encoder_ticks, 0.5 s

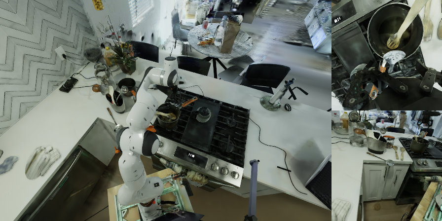R joints -4 21 -39 -76 7 89 22, 509 -376 253, -12 -6 -99, 89 43 -13, 85. Camera -124 -105 1097, 54 -18 -82, -31 -95 0
2000,2284,1609,1186,2125,3065,2302,85

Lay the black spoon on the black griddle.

1966,2347,1613,1274,2149,2994,2314,85
